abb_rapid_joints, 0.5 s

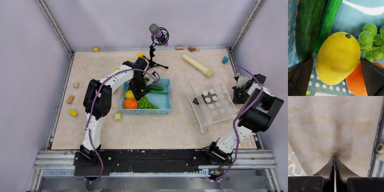R joints -35 104 63 -29 -14 -33, 317 -494 18, 41 2 -91, 1 -100 -1, 0. L joints -31 124 102 -58 7 37, 373 89 45, 6 -18 -98, -93 -37 1, 83. Camera -159 13 964, 48 3 -87, 0 -100 -3
T_ROB_R: MoveAbsJ [-34.7,104.1,63.4,-28.7,-14.1,-32.7], vmax, fine, tool0;
T_ROB_R: g_MoveTo 0.0;
T_ROB_L: MoveAbsJ [-30.7,124.5,101.8,-58.2,7.1,37.4], vmax, fine, tool0;
T_ROB_L: g_MoveTo 82.6;

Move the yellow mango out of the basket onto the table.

T_ROB_L: MoveAbsJ [-30.7,124.5,101.6,-57.9,7.0,37.2], vmax, fine, tool0;
T_ROB_L: g_MoveTo 41.9;
